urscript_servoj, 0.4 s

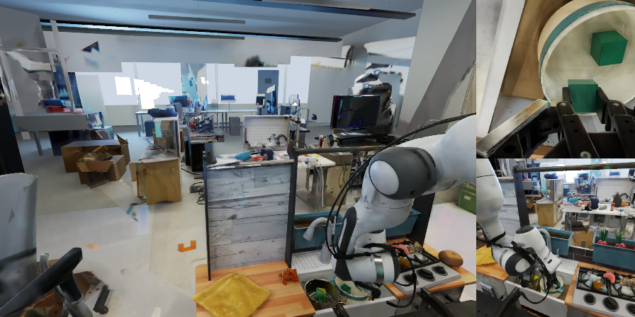R joints 8 72 -12 -103 27 188 44, 593 -122 -23, 23 -22 -95, 89 44 12, 29. Camera -41 463 711, 95 -13 -28, -14 -99 0
servoj([0.1417, 1.2589, -0.2120, -1.7945, 0.4629, 3.2730, 0.7605])
rq_move(172)

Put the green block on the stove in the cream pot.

servoj([0.1265, 1.3321, -0.2029, -1.6841, 0.4606, 3.2366, 0.7754])
rq_move(254)
